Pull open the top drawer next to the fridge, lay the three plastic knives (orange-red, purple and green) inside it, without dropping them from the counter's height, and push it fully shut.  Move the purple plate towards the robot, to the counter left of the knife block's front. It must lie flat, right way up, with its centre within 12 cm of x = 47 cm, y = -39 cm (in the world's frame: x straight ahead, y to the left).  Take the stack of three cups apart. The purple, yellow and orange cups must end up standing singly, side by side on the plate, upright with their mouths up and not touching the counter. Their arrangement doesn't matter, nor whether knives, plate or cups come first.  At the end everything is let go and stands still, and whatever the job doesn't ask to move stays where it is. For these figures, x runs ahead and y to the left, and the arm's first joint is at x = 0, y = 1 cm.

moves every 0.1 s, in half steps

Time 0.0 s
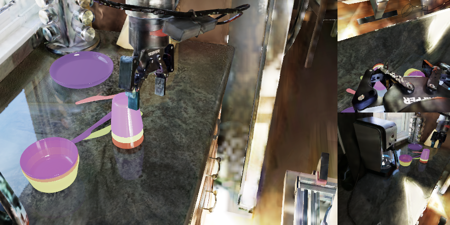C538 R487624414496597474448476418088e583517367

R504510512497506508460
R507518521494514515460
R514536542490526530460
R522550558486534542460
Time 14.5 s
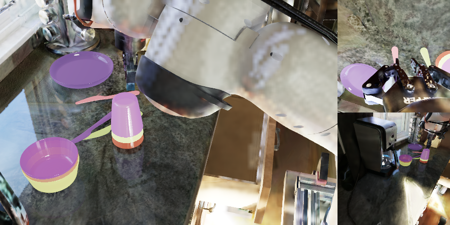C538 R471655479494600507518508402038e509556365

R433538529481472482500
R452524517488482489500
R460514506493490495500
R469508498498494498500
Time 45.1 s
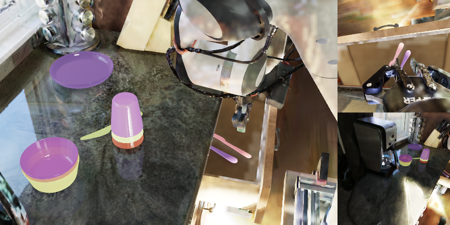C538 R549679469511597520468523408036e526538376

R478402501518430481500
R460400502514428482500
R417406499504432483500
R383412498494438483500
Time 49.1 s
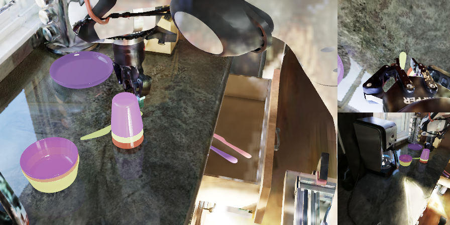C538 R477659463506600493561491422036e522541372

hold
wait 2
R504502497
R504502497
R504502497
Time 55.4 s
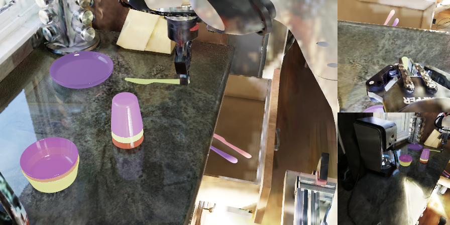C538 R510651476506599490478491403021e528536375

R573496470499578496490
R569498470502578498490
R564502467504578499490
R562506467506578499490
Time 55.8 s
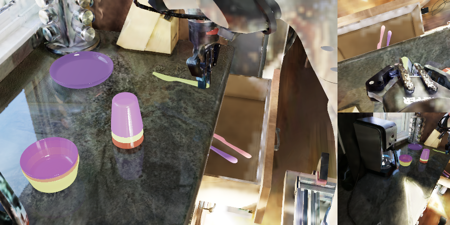C538 R522651472505599488444493418021e529534372

R560510467510578501490
R560512469512580500490
R562514469514580500490
R565514471514578498490
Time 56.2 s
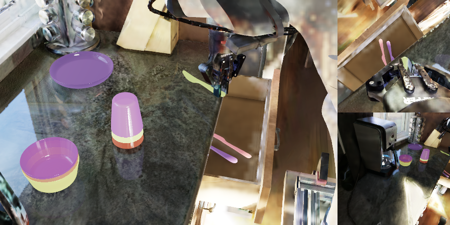C538 R532654466501599489417495445021e530533367

R567514475514578496490
R570512478515578494490
R572510482517578494490
R572508482517578492490
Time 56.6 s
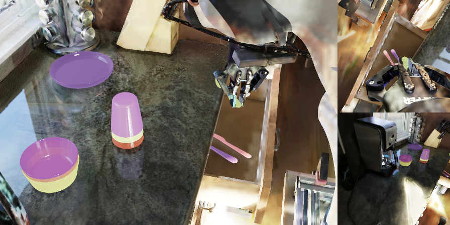C538 R542658460498600492402496480021e530533363

R566540481517564492490
R556572480515550492490
R534606483513520494490
R516630486509496495490
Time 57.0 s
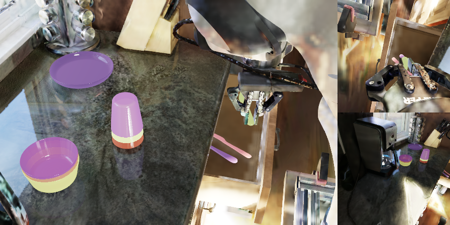C538 R550670455500600497400500500021e527535363

R497632496508470499490
R482624504508452503490
R474598516509440507490
R469576526509434509490
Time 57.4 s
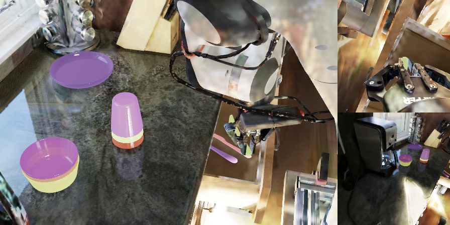C538 R549690450501600498403501477021e524540376

R468562531509430509490
R472560532509428507490
R478562529511428505490
R483566527510428501490
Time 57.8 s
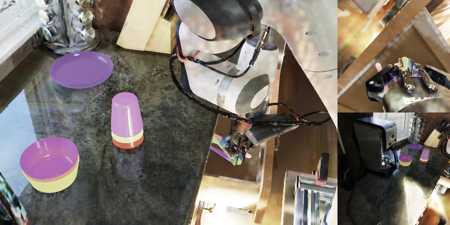C538 R543698451495600500417496444021e522544383

R489566524510440499490
R495566523508450497490
R501560524508468497490
R506554525505482495490
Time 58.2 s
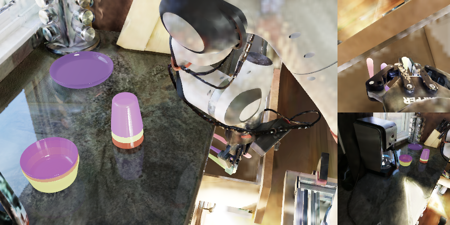C538 R541706451494600501433497426021e518550387

R507538523505492495490
R507524523504498497490
R507514519
R506508517
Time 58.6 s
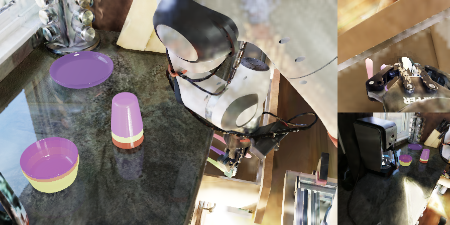C538 R541710452495600501435498424021e516554389

R506506517
R508506515
R508506513
R507506509
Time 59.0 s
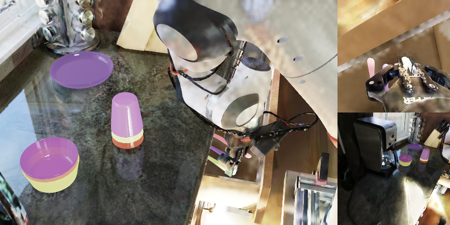C538 R542710454495600502434498424021e516554390

R503504506
hold
hold
hold
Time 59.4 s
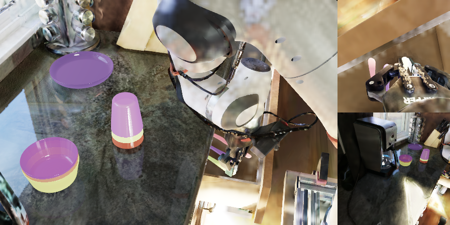C538 R542711454495600502435499424021e516555390

hold
hold
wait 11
R502498498500500500514
R502498498500500500514
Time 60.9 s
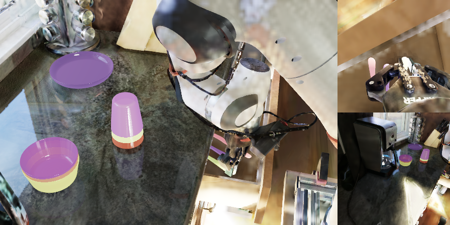C538 R542711454496600503435499424025e516555390

R502498498500500500514
R502498498500500500506
hold
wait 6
R504478499500506498500
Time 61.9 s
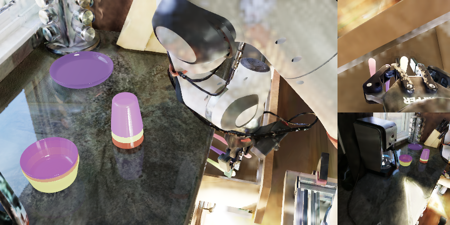C538 R542710454496600503434499425035e516554390

R510456501497512496500
R521416503497518494500
R527382504495520495500
R536362511500512500500
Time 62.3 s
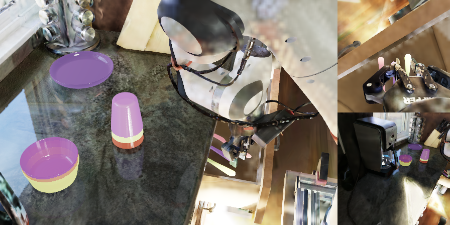C538 R546700457501600503429503430035e520548386

R540354515503502508500
R562368512502498512500
R582386509500498514500
R606428493494510513500
